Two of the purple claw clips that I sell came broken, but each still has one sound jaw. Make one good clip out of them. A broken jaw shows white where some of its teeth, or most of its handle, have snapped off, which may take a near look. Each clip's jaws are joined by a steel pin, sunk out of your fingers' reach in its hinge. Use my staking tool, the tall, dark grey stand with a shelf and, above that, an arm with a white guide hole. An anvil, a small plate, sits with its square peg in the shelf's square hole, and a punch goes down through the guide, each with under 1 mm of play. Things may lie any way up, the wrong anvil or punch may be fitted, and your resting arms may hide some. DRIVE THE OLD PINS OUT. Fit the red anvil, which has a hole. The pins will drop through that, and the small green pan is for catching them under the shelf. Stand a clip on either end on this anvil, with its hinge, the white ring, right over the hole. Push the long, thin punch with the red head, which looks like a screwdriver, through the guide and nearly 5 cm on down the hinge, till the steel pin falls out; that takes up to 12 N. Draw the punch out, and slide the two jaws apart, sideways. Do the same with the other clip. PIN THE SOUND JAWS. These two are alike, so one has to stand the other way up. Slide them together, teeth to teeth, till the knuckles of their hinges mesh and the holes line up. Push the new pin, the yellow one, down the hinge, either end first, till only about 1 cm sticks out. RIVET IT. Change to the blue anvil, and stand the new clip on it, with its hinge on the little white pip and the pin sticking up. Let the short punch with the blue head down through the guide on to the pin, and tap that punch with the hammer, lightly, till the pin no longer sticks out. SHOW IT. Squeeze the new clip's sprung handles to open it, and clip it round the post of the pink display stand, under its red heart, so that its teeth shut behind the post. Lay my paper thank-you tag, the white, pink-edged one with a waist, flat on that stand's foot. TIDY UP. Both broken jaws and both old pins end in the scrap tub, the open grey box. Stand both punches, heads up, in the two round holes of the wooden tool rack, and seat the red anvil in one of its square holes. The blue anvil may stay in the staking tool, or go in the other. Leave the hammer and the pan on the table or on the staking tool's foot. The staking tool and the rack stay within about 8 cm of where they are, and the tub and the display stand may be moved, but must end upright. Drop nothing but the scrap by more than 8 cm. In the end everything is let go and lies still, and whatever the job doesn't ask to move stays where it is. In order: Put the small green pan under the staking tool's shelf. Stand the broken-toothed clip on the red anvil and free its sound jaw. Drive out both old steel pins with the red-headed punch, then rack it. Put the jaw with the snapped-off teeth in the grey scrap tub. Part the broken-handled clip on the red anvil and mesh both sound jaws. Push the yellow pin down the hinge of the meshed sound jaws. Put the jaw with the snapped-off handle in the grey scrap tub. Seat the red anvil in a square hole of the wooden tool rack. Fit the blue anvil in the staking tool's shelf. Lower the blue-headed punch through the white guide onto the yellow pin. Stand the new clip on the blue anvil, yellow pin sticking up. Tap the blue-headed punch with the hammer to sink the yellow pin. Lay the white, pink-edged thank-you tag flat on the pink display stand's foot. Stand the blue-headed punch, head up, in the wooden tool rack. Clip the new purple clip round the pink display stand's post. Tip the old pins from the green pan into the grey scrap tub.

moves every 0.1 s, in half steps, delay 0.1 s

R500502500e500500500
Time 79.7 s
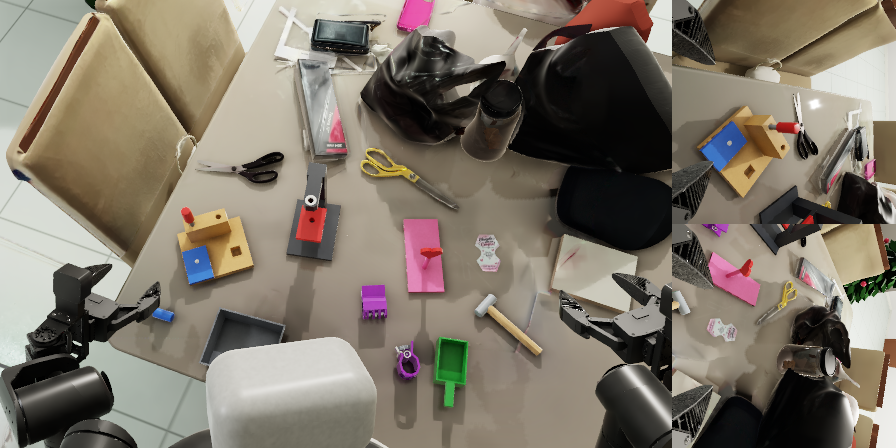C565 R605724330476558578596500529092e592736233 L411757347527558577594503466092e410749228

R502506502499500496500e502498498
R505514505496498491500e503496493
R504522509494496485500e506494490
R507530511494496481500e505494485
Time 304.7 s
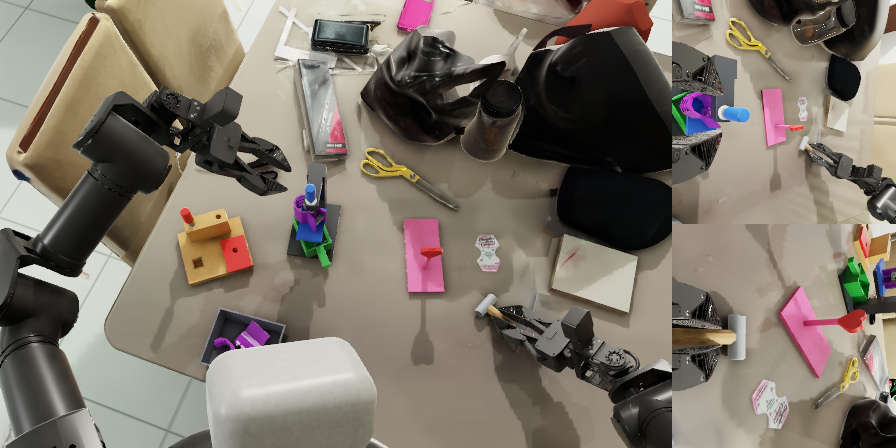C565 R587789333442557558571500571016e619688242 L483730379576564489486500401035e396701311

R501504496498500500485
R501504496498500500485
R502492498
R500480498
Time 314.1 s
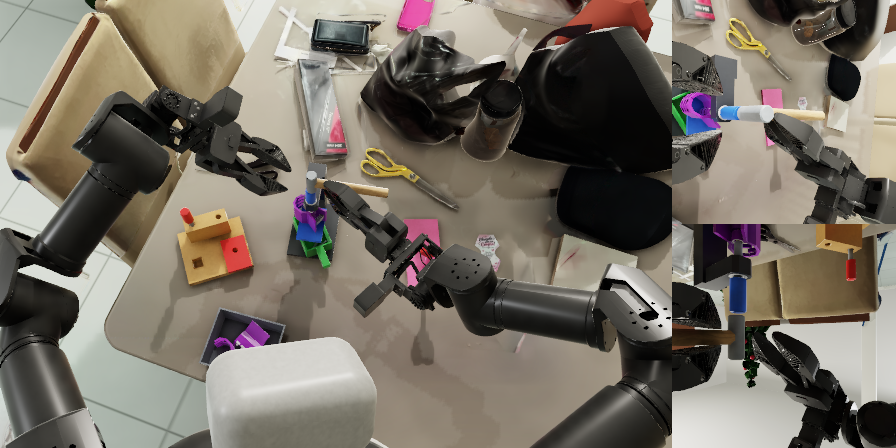C565 R498728376429500570500400500016e602678288 L483730379576564489486500401035e396701311

R496496499
R498518498
R499528496
R501530494
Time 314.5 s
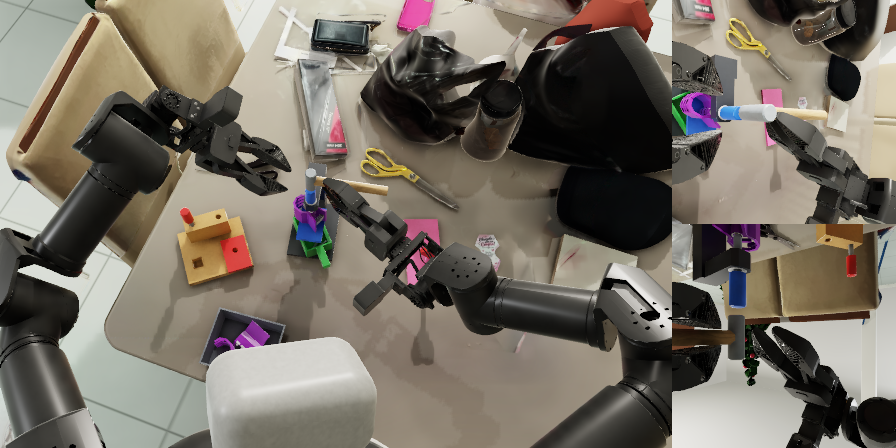C565 R498728376429499570501400500016e602677288 L483730379576564489486500401035e396701311

R501530494
R501526496
R501524496
R501524496
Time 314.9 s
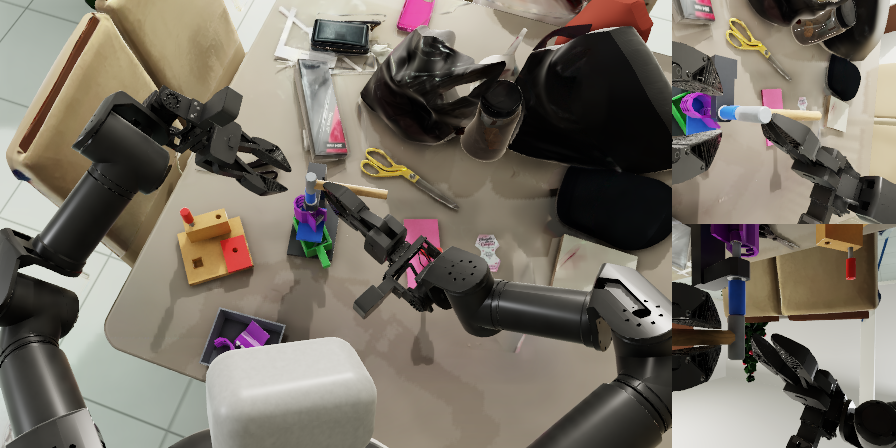C565 R498729376428497570502400498016e601679289 L483730379576564489486500401035e396701311

R502512498
R502500498
R499488496
R498478498
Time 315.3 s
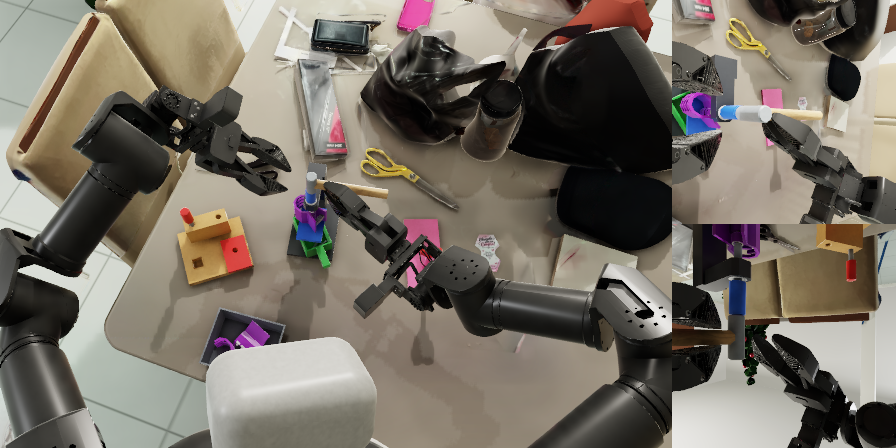C565 R498729376429499570501400500016e602678289 L483730379576564489486500401035e396701311

R496468499
R496466499
R494466499
R496478499
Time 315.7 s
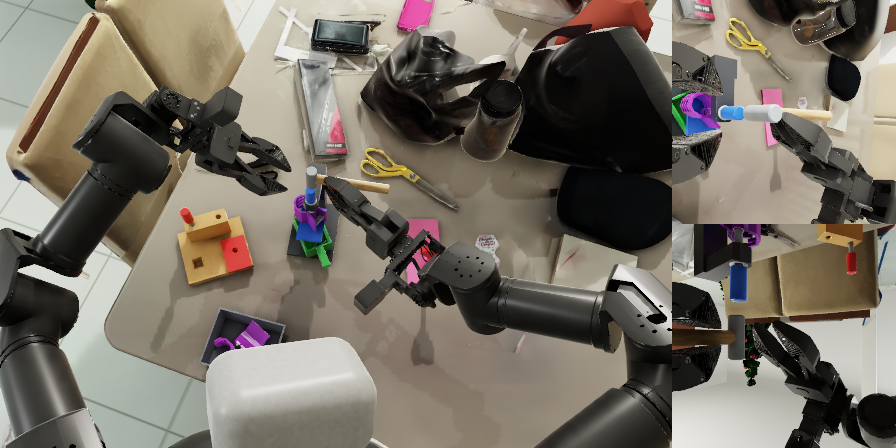C565 R498724376429500570500400500016e603676287 L483730379576564489486500401035e396701311

R495490497
R497498497
R497498497
R497498497
R495498497
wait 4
R509504504500502498490e503500497
R541516519495508495490e511498485
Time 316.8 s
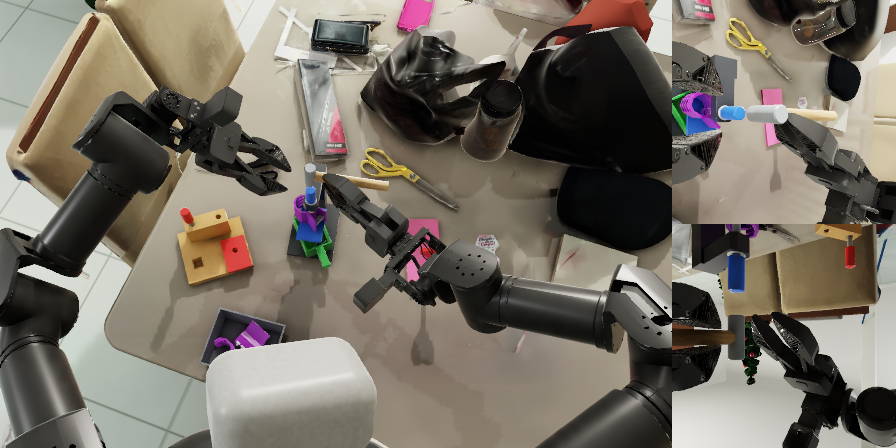C565 R498722376429500570501400501016e604675285 L483730379576564489486500401035e396701311

R587530538488518491490e522494470
R636544555481530488490e531492454
R675552554475536487490e538492440
R707562543467542489490e541494427
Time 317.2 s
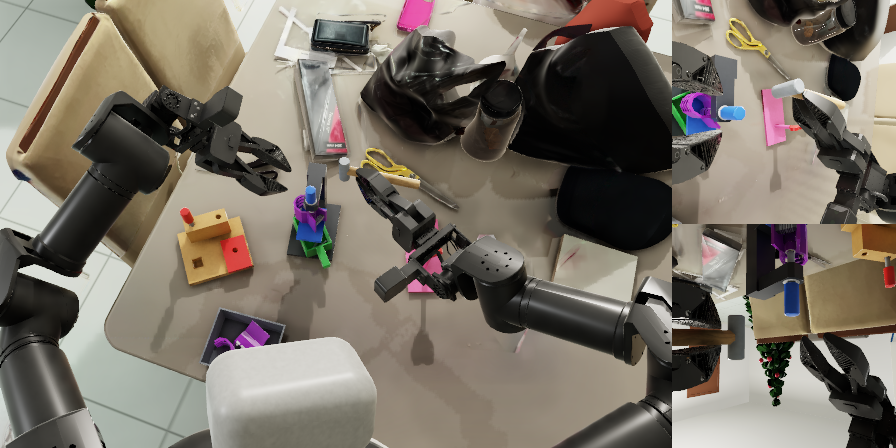C565 R518730384440513579495401513016e608674279 L483730379576564489486500401035e396701311

R734566526463548492490e542500414
R742570500459550499490e540508405
R739576468455550508490e534518398
R722580437455548519490e527530393
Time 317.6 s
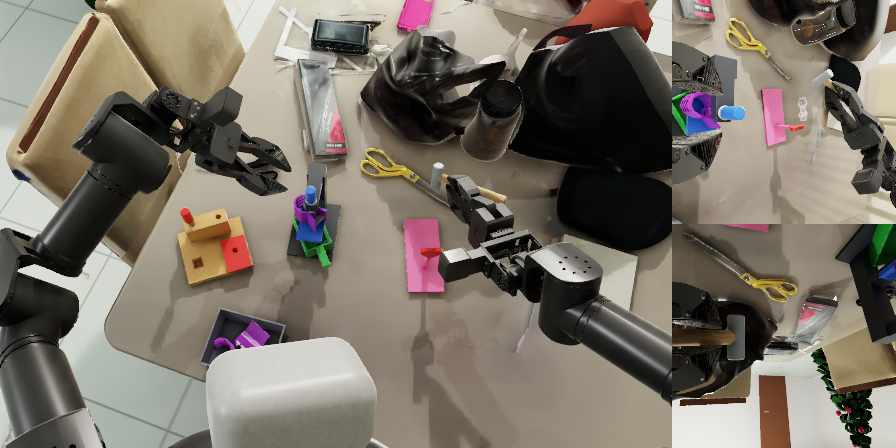C565 R565745386469541586502410544016e616675261 L483730379576564489486500401035e396701311

R691586411455546529490e519542393
R652590391455542537490e509552395
R605588384459534544490e498558402
R561586381465528551490e489570408
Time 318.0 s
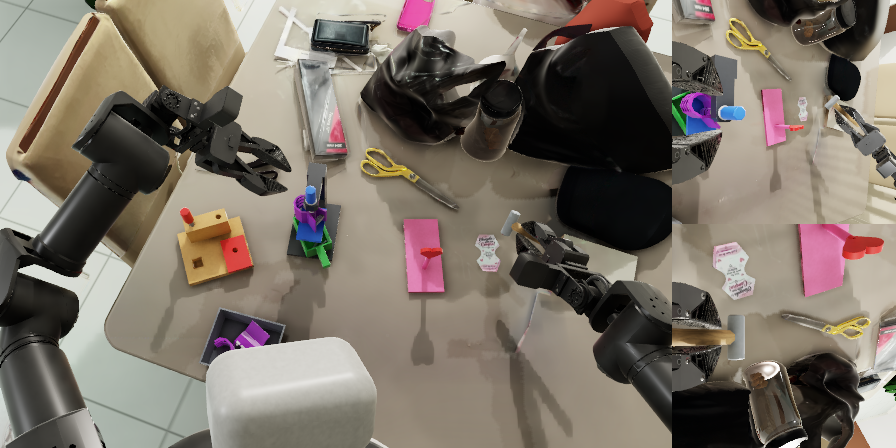C565 R599764366481564574537434566016e619684240 L483730379576564489486500401035e396701311

R515574394470522556490e480578421
R482560406476516557490e472576432
R460546423484512555490e469574444
R446534436487506552490e465568457
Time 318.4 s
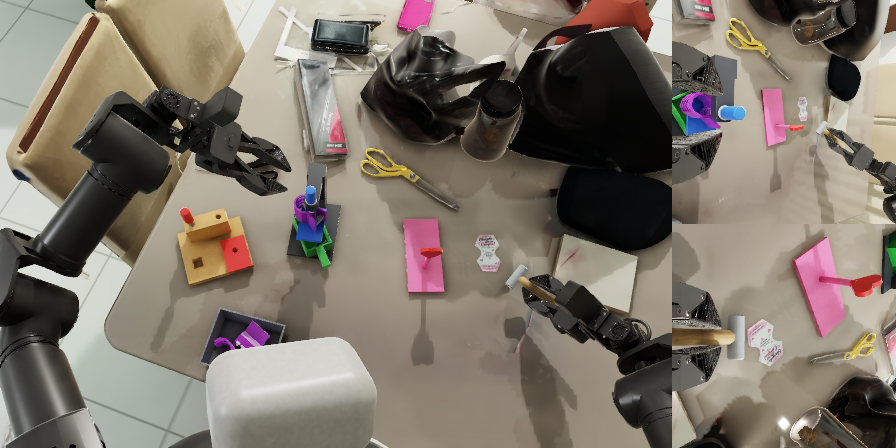C565 R600778344463568563565471570016e615699224 L483730379576564489486500401035e396701311

R444522453492502547490e468560468
R450512468496502538490e472550478
R460508476498502527490e478536485
R476502487500500516490e486520491
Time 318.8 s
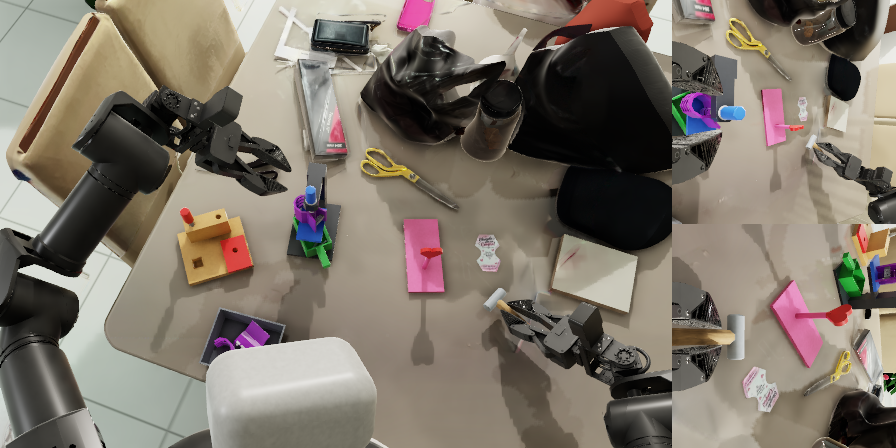C565 R589782334444557560571496570016e609710218 L483730379576564489486500401035e396701311

R493502495499500506490e496510499
hold
hold
hold
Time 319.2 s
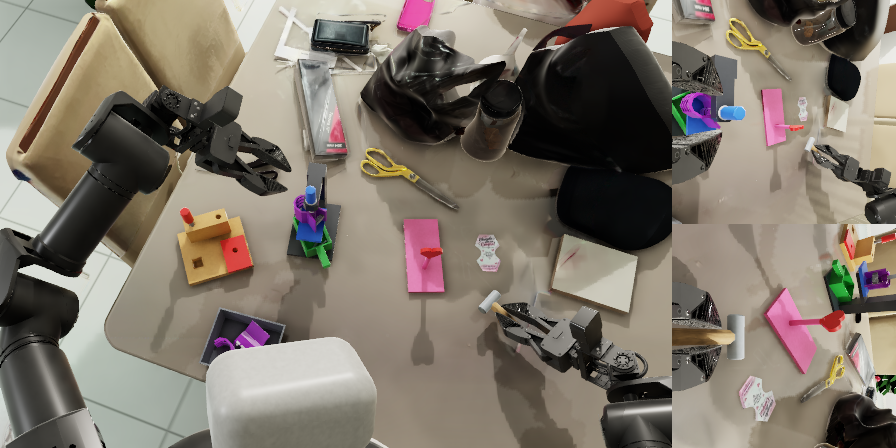C565 R587782333441554560571500570016e608712217 L483730379576564489486500401035e396701311

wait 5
R500512500
R500524500
R500530498
R498522500
R498514500e484526500
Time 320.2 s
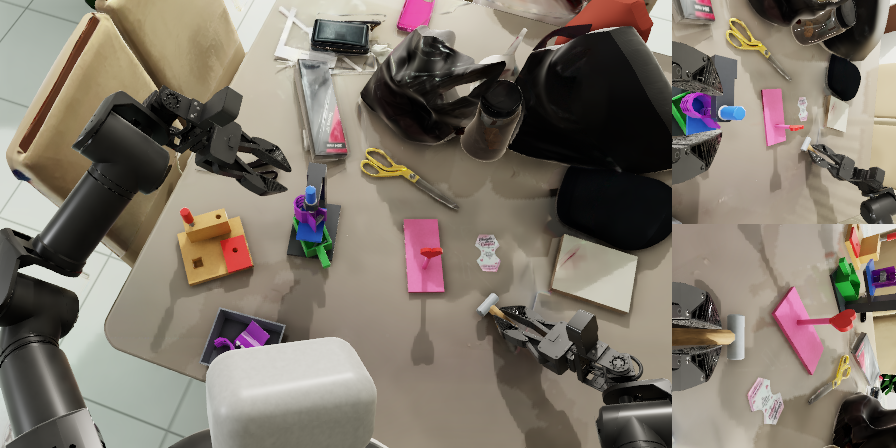C565 R587787333441554560572500570016e607715218 L483730379576564489486500401035e396701311

R498508500e481528498
R502504502
hold
R502502500498500500525
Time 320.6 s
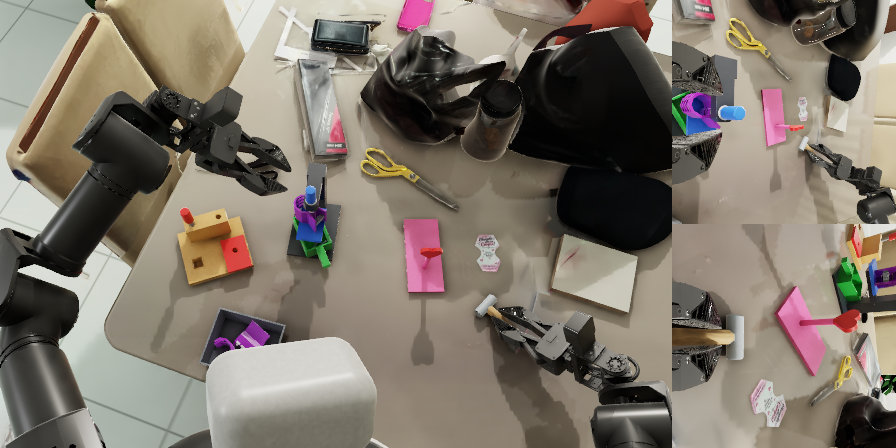C565 R587788333441554560572500570016e605718218 L483730379576564489486500401035e396701311

R500502498498500500525
R500502498500500500521
R500500498500500500509
hold
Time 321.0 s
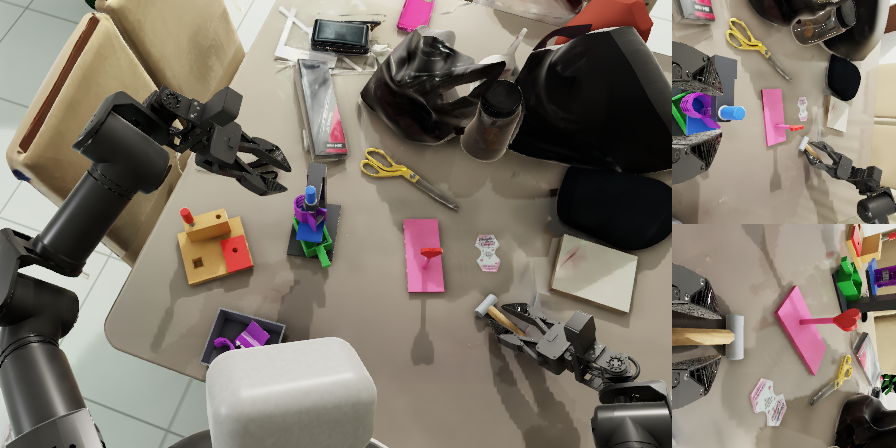C565 R587788333441554560572500570039e605718218 L483730379576564489486500401035e396701311

hold
hold
hold
R503488497500498500540
R507478494500500500540
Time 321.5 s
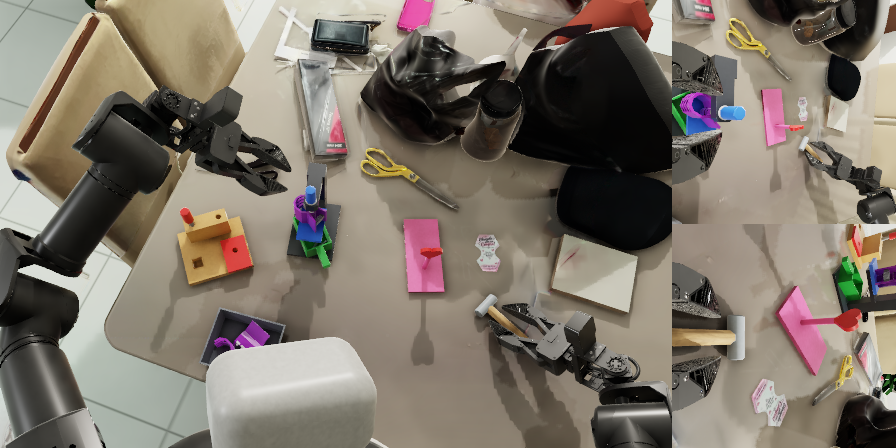C565 R587788333441554560572500570044e605718217 L483730379576564489486500401035e396701311

R509472494500500500540
R506474490500500500526
R506472492500500500514e496494484
R508474490500500500506e496496484
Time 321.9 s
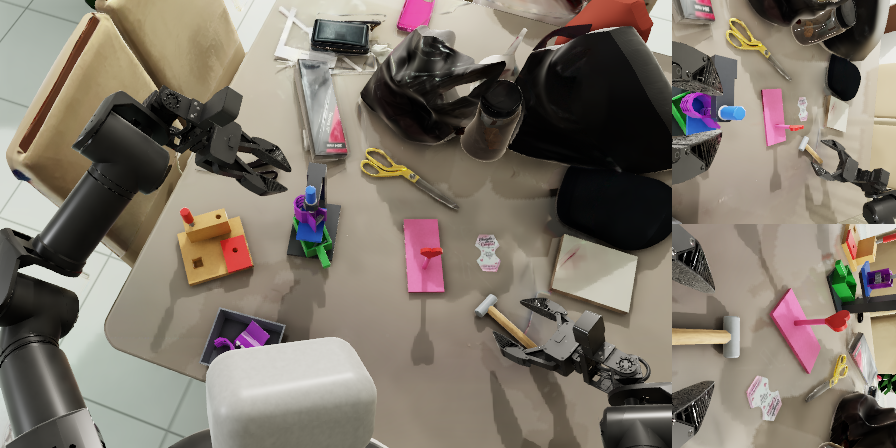C565 R589783331441554560572501570088e606715215 L483730379576564489486500401035e396701311

R509472494
R505480495
R502492498
hold
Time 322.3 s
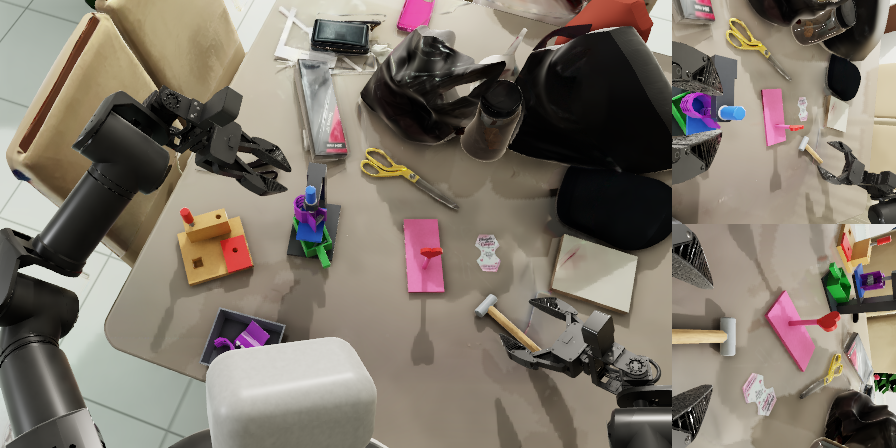C565 R590778330441554560572500570092e606714213 L483730379576564489486500401035e396701311

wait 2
R507502496500498498500e504494501
R526504490496498493500e513482505
R556510483490498484500e523464509
R584510481486496476500e533446519
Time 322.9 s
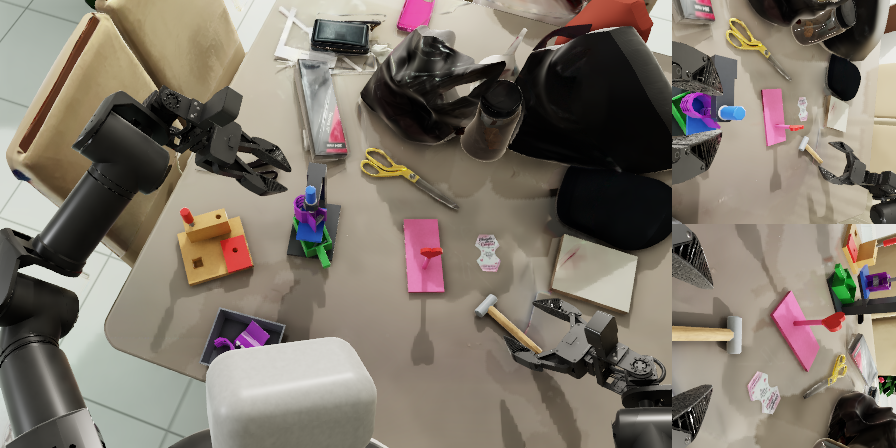C565 R595779328443559558570498571092e608709215 L483730379576564489486500401035e396701311

R602506481483492471500e540432532
R609496485480490468500e541422546
R611486499480486466500e541416562
R602478516482482465500e535418580
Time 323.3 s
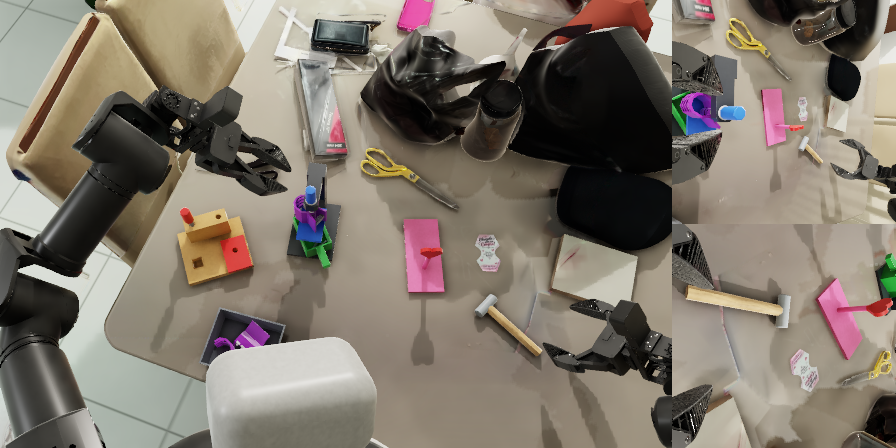C565 R614779326453575546565494576092e615697222 L483730379576564489486500401035e396701311

R584472536482478465500e526422595
R556472555482474467500e513432610
R526474576485470471500e501446623
R491488588486468474500e486464628
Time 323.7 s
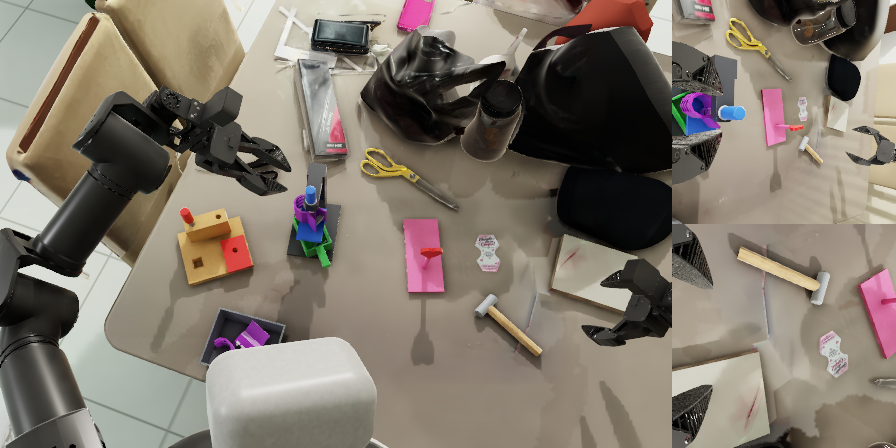C565 R628772337468591527546490588092e619682246 L483730379576564489486500401035e396701311

R460502595487468480500e474482629
R429514594489466486500e463500625
R407530587490468492500e453516617
R392540576491472498500e448526604
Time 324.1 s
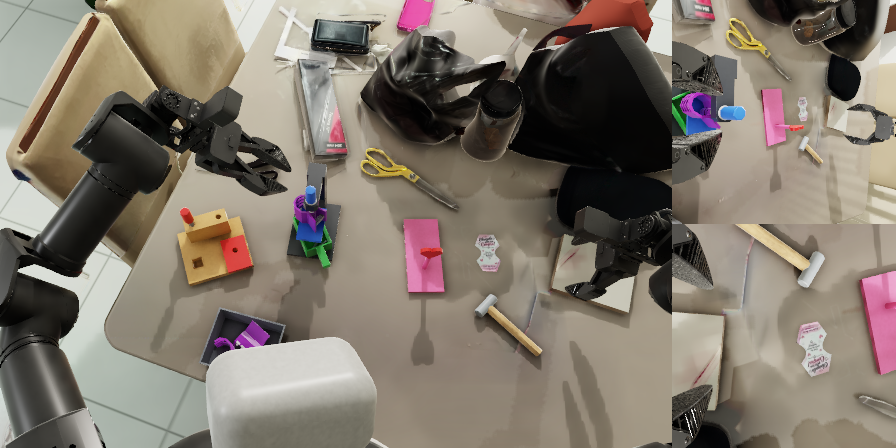C565 R618773355473595514525493597092e614679269 L483730379576564489486500401035e396701311

R386544559492474500500e446532588
R391544543493478504500e449534571
R406540530495482503500e455534555
R430532518495488503500e465528537
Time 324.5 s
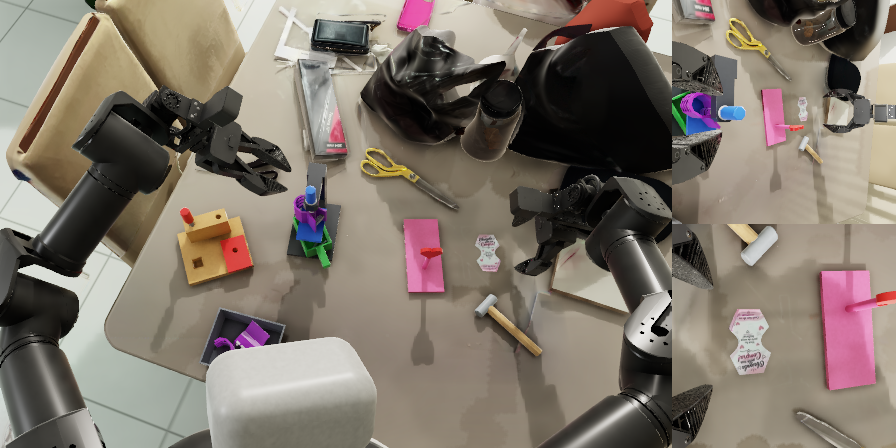C565 R595782366471596504507498600092e603684286 L483730379576564489486500401035e396701311

R457518510497494503500e478518521
R487508505e492506508
hold
R504500501
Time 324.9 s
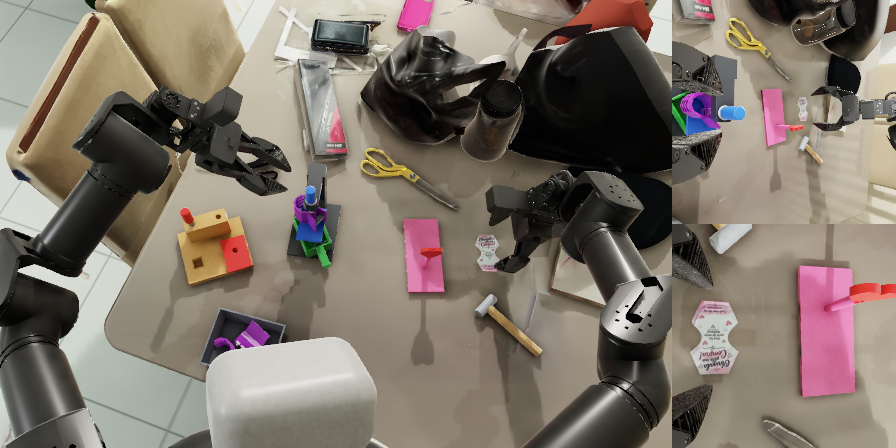C565 R587785368469595500502501600092e599688290 L483730379576564489486500401035e396701311

hold
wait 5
R500512500
R498524500
R498528498
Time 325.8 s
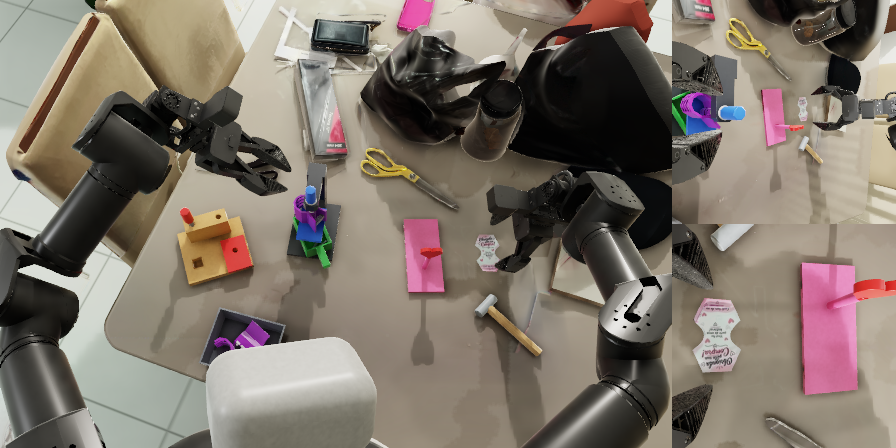C565 R587787368469595501503500600092e599689291 L483730379576564489486500401035e396701311

R498526498
R500526498
R497526497
R498526498
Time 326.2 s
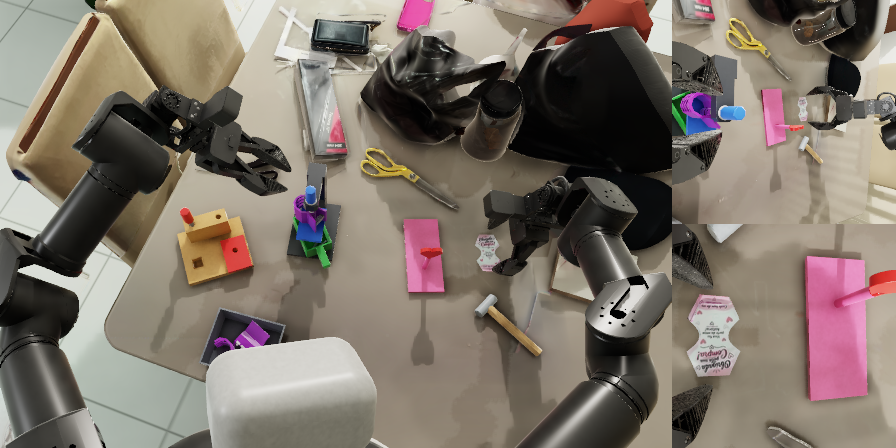C565 R587791368469595501503500600092e597691292 L483730379576564489486500401035e396701311

R498518498
R497516497
R500516498
R497512497
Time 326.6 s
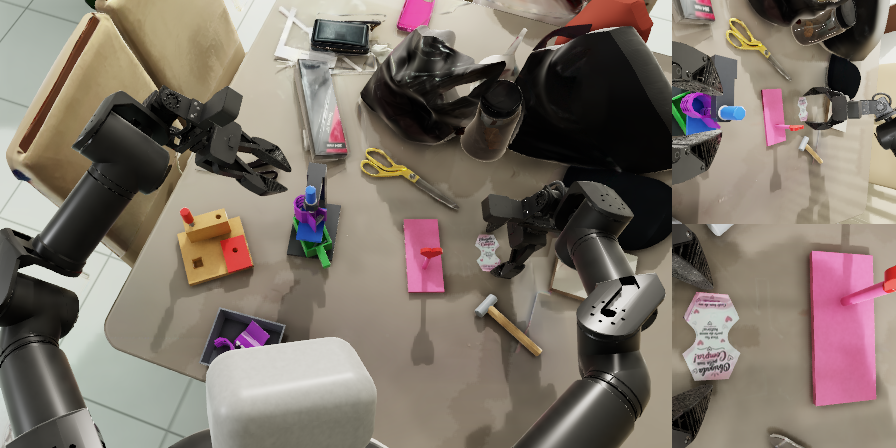C565 R587795368469595501503500600092e595694293 L483730379576564489486500401035e396701311

R498506498
R497504497
R497504497498498500484
R497504497498498500484e493506504
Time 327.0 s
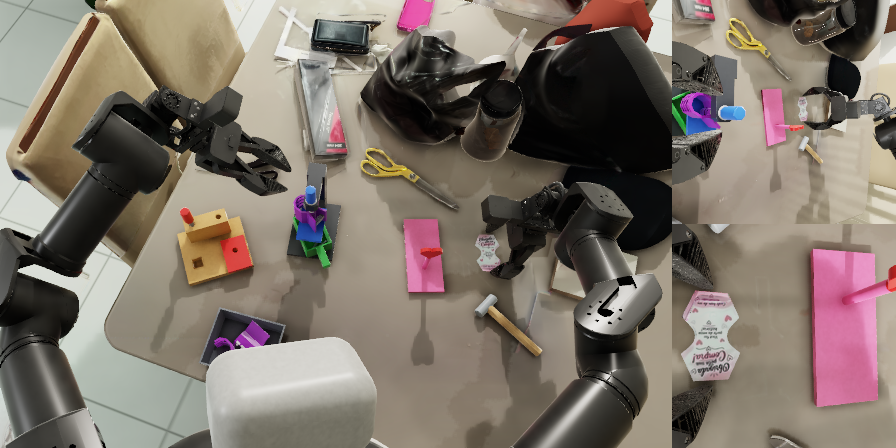C565 R587795368469595501503500600092e595694293 L483730379576564489486500401035e396701311

R498506498498500500486
R499510494498500498491
R500510492498500498492
R500510492498500498492
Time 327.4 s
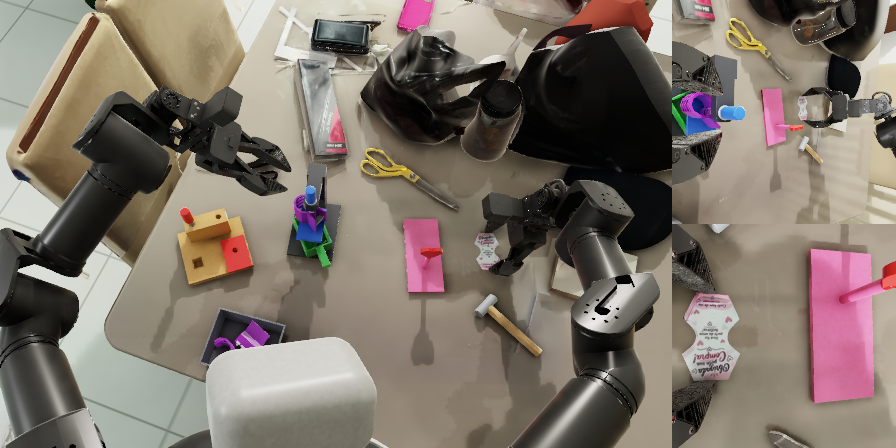C565 R587794369469595501503500600084e594695294 L483730379576564489486500401035e396701311

R498510492498500498492
R498504492
R498498492
R499492494500498500490
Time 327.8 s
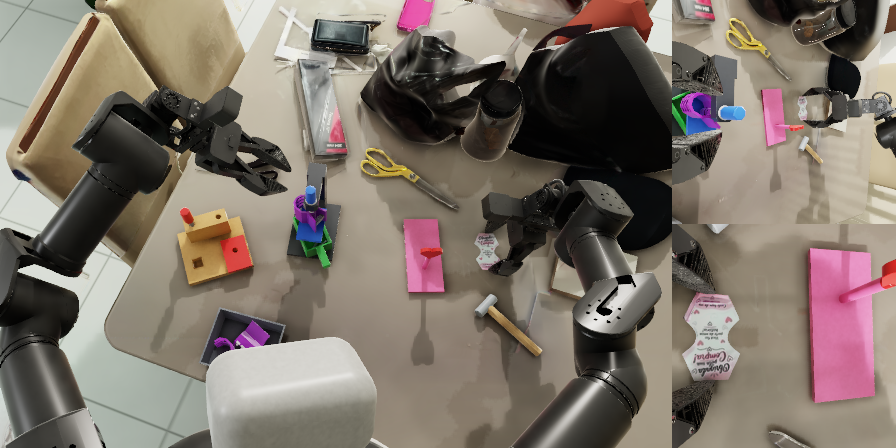C565 R587794369469595501503500600084e595694293 L483730379576564489486500401035e396701311

R500486498
R500478500
R498474498
R498476498
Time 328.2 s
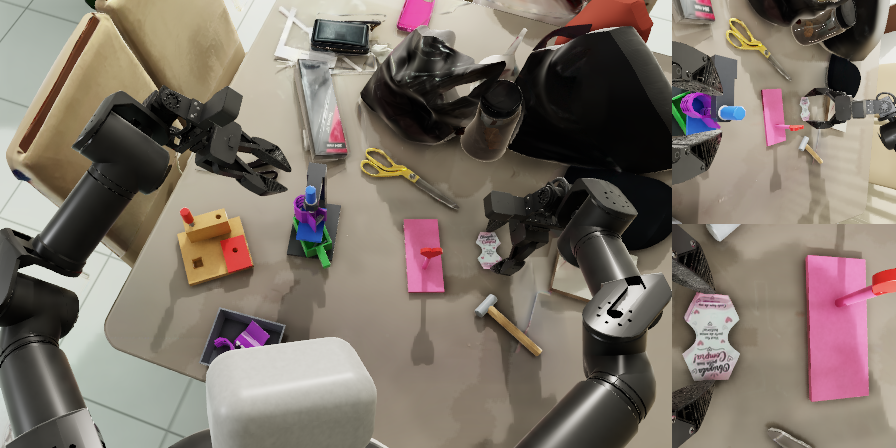C565 R587791368469595501503500600084e597692292 L483730379576564489486500401035e396701311

R498488498
R498498498
R499502496
R499502496
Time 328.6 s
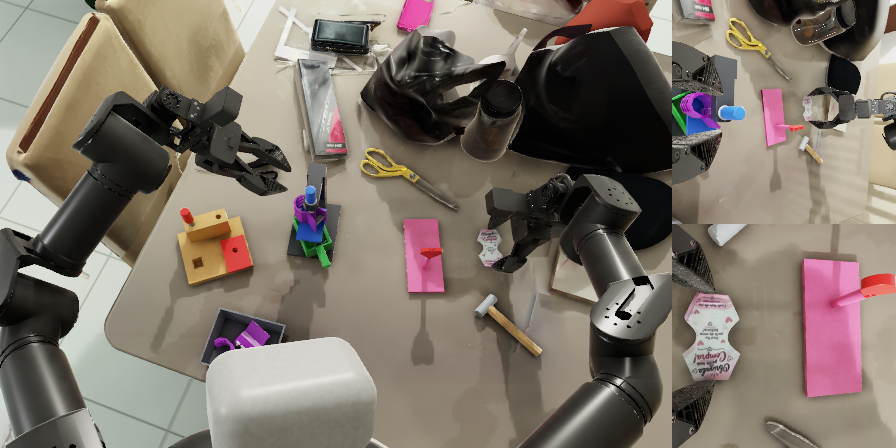C565 R587788368469595501503500600084e598690291 L483730379576564489486500401035e396701311

R499502496
R497500497
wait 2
R481500506500492500490e490502509
R429498522500476500490e462508533
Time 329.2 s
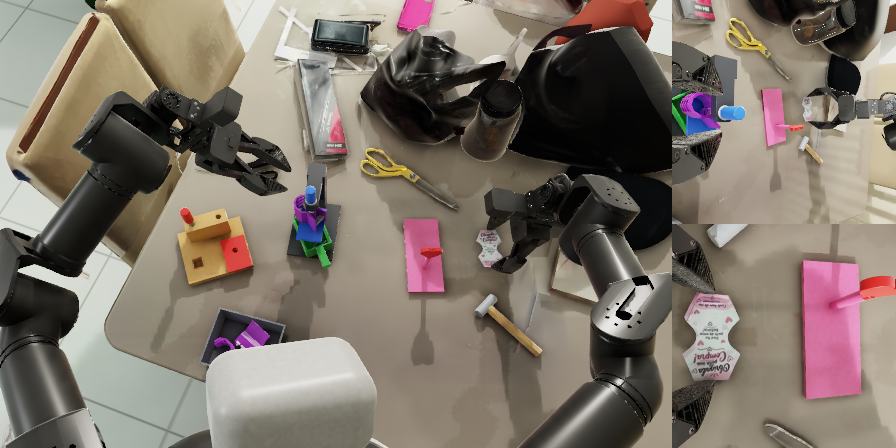C565 R587788368469595500501500600084e596690293 L483730379576564489486500401035e396701311

R369498538500460500490e431514557
R334496538502452500490e412518563
R346498525500456500490e416518552
R396498512500470502490e438514533
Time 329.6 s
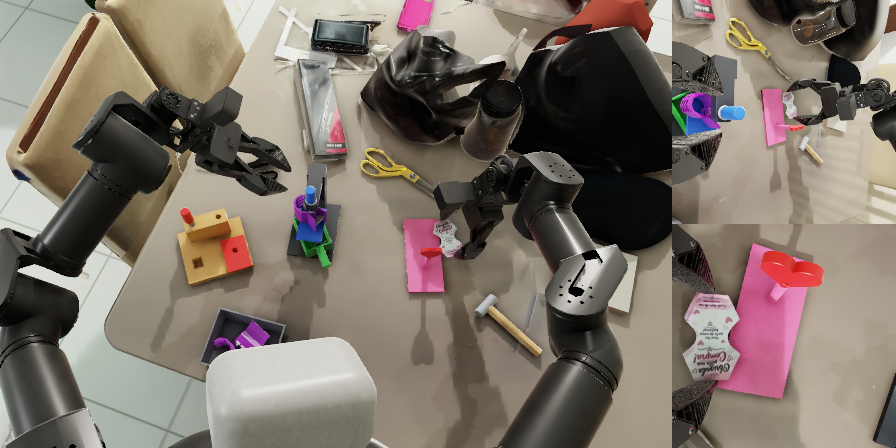C565 R561788374471595491473500596084e585692301 L483730379576564489486500401035e396701311

R460502505500490502490e474506512
hold
hold
hold
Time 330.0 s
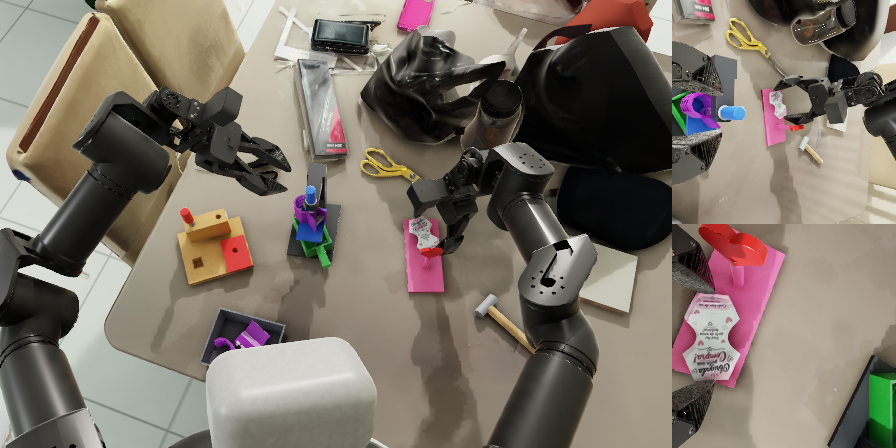C565 R552787375471595489465500594084e578694305 L483730379576564489486500401035e396701311

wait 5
R502512500
R504522499
R502518500
R500510502
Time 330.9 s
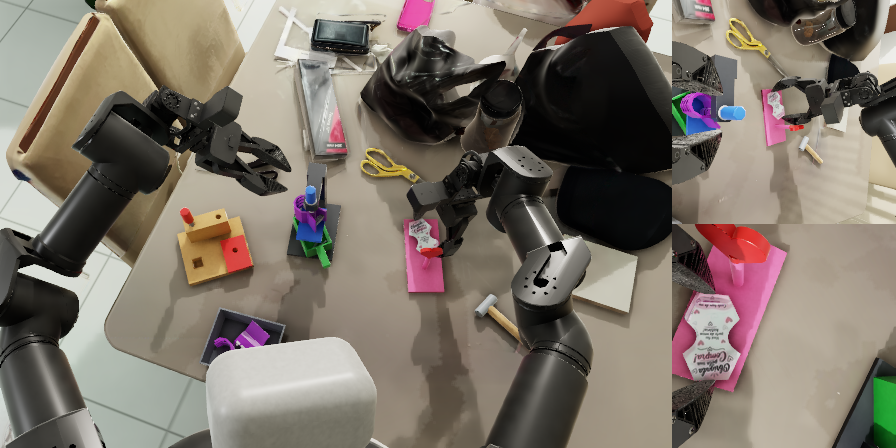C565 R552790375471595488464501593084e576696305 L483730379576564489486500401035e396701311

R498508502
R500506502
hold
R500498502502500500514
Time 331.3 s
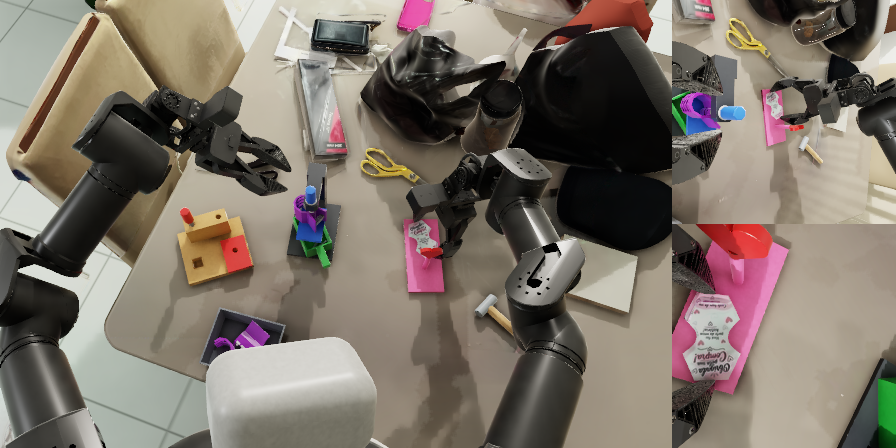C565 R552792375471595489465500594084e575697306 L483730379576564489486500401035e396701311

R498500500500498500509
R500498502500498500507
hold
hold
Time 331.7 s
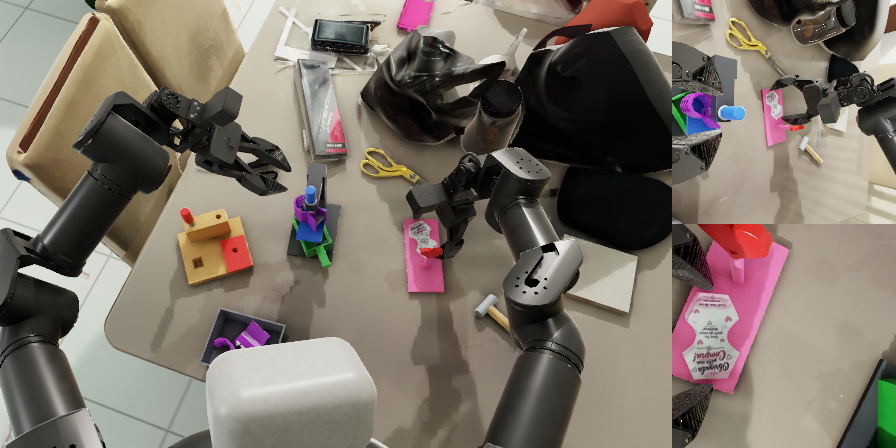C565 R552792375471595488464500593091e574698306 L483730379576564489486500401035e396701311

hold
hold
hold
R502488502
R505476503
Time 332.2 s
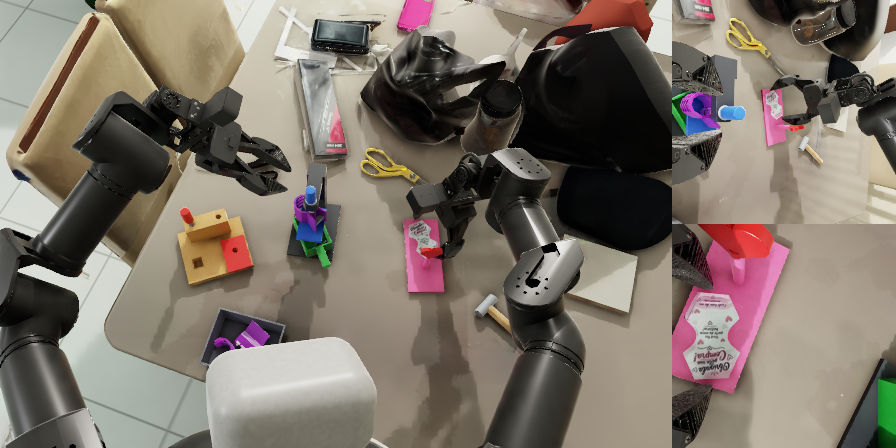C565 R552792375471595488464500593092e575697306 L483730379576564489486500401035e396701311

R507470503
R505470503500500500462
R507470503500500500462
R507470503500500500467
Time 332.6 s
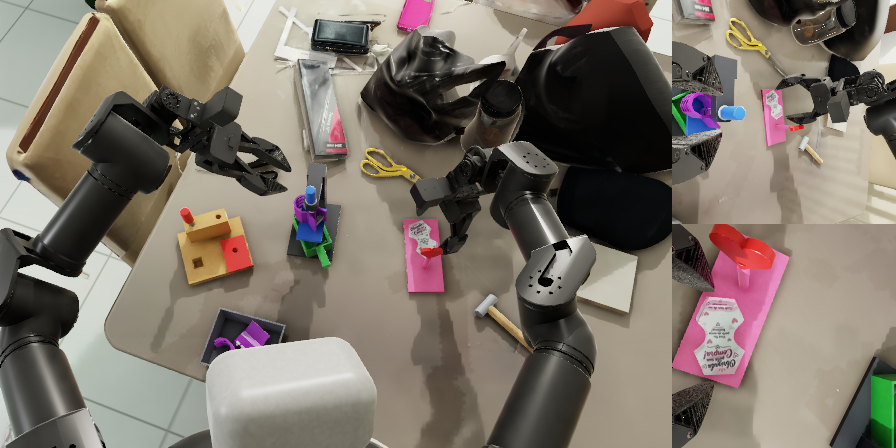C565 R553786376471595489464500593080e577694305 L483730379576564489486500401035e396701311

R507470503500500500483
R505474503
R502486502
R500494500
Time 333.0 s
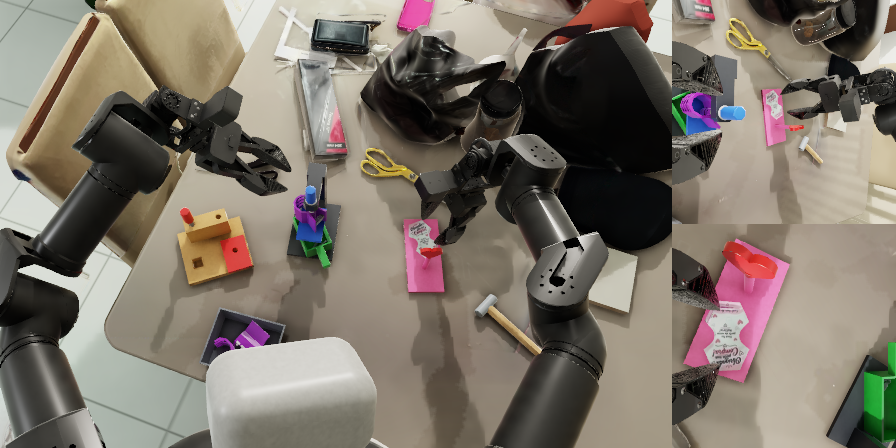C565 R555781376471595489464500593055e579691305 L483730379576564489486500401035e396701311

hold
hold
hold
R496500499e506498499
R480500503504502507500e509496496
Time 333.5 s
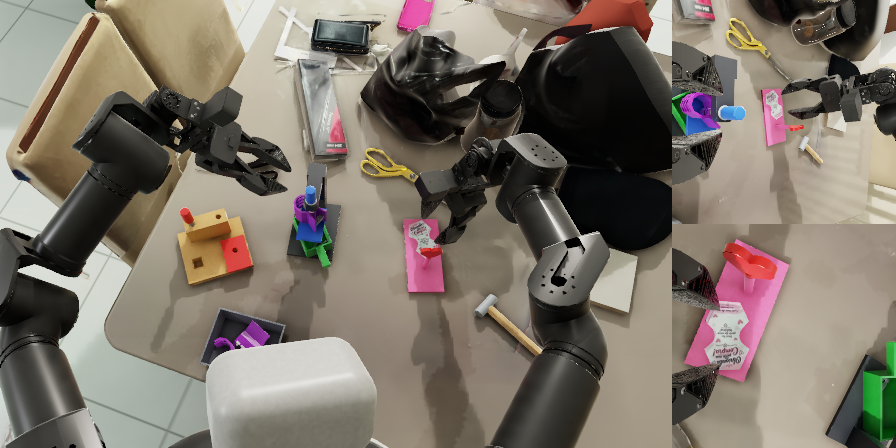C565 R554780376471595489464500593055e580690305 L483730379576564489486500401035e396701311

R458498505507504515500e517494492
R444498505511504520500e520494489
R423492505513506528500e524494486
R414488499511510532500e527494484
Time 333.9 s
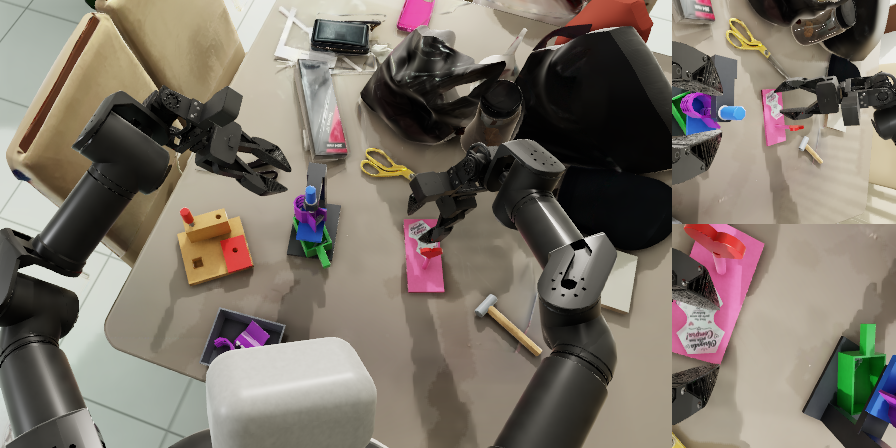C565 R544780378459591497468489594055e583689303 L483730379576564489486500401035e396701311

R407482497510514537500e530492481
R406474491509518539500e534492478
R409468486507524539500e537490473
R414462481503528540500e538490471
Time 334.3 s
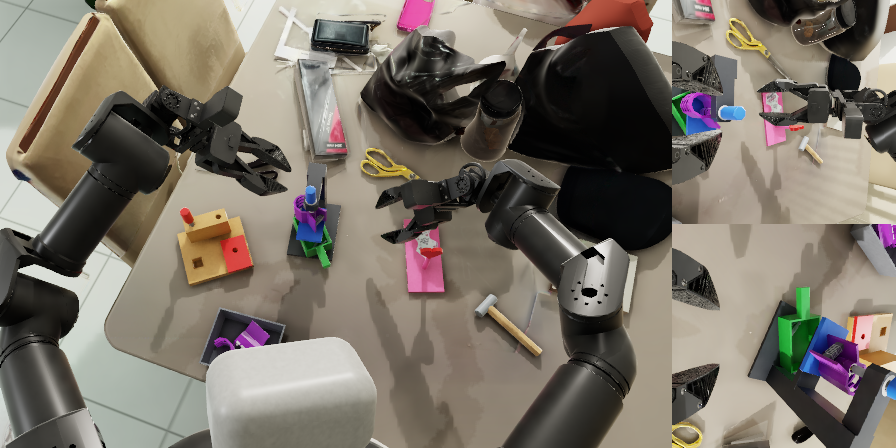C565 R524774379435575511487474596055e590688299 L483730379576564489486500401035e396701311

R425460476499530541500e536492471
R439462475496534538500e536492469
R453466474493536534500e534490468
R465470471491538531500e532492468
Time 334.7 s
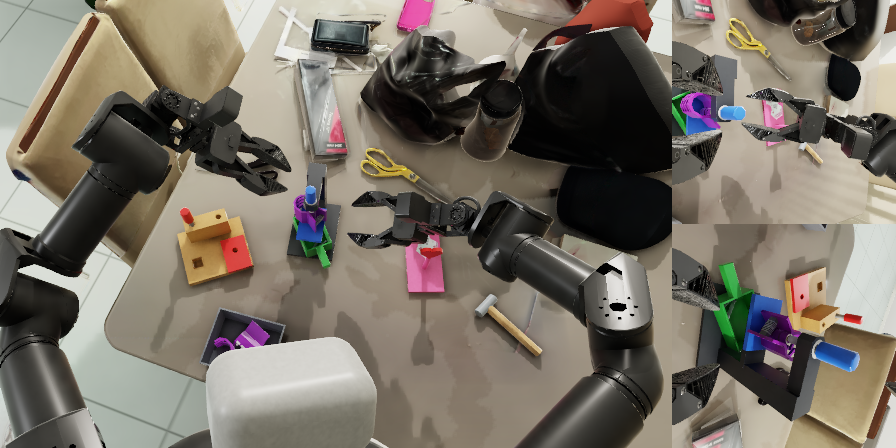C565 R509765376421554530519475595055e597686293 L483730379576564489486500401035e396701311

R476478468487538525500e530492469
R486484466485534522500e526494469
R492490467484530518500e522496472
R499498469485528514500e519496475
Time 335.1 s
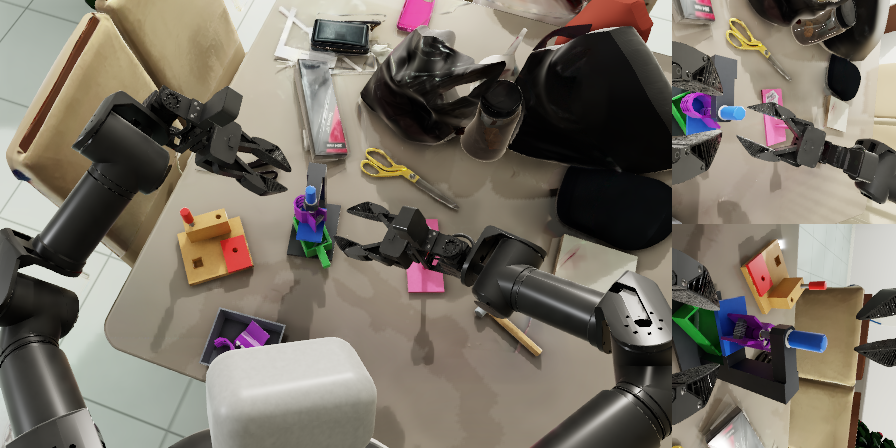C565 R505760371424543548549489587055e603685286 L483730379576564489486500401035e396701311

R500498471488522509500e516496480
R500502475491516506500e511496485
R501500485495510503500e506498490
R500502492e503500495
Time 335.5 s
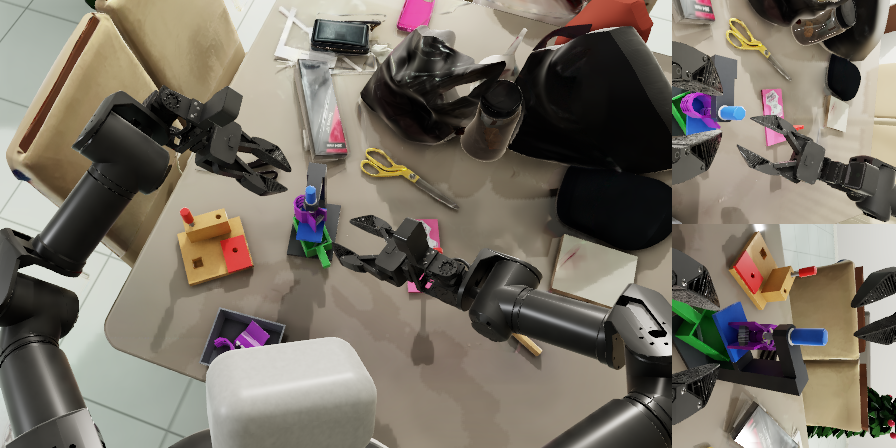C565 R506760367429542556562499579055e606684283 L483730379576564489486500401035e396701311

hold
hold
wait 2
L506512501e504506501
L518536498e512518499
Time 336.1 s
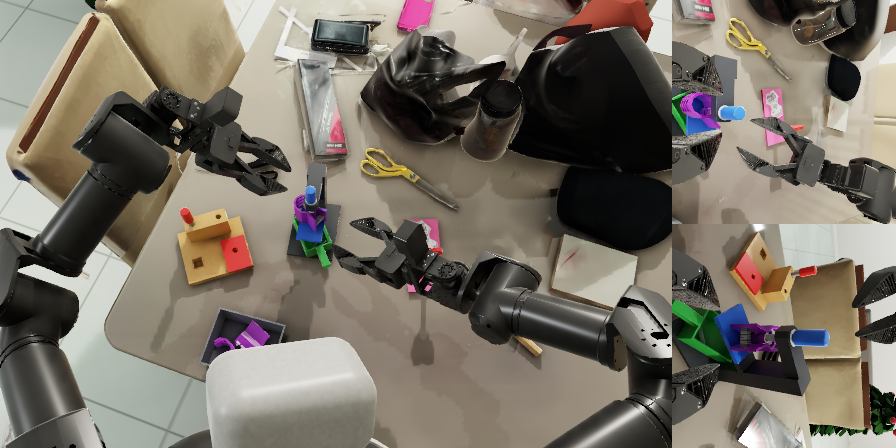C565 R506760366429543556562500578055e606684282 L483730379576564489486500401035e396702311

L524542497e514522499
L515524494e508512500
L504506499
hold
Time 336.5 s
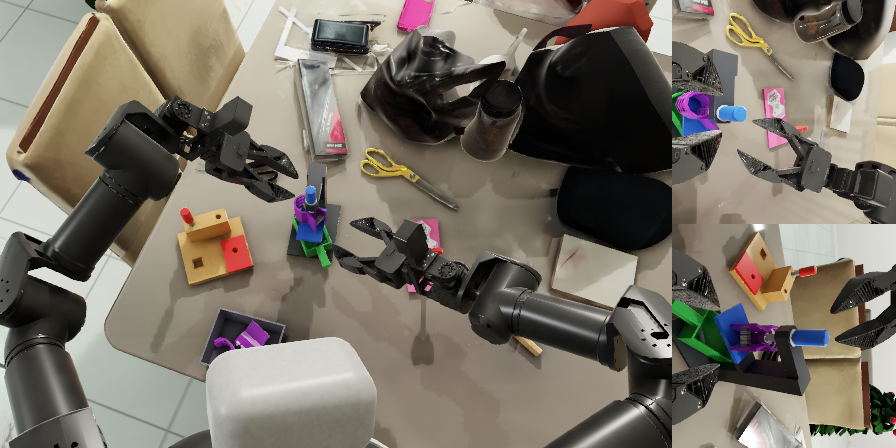C565 R506760366429543557562500578055e606684282 L486735378576564489486500401035e398704311

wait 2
L514510497501502512500
L528518496504502526500
L541514491505502530500
L539514491505502530500
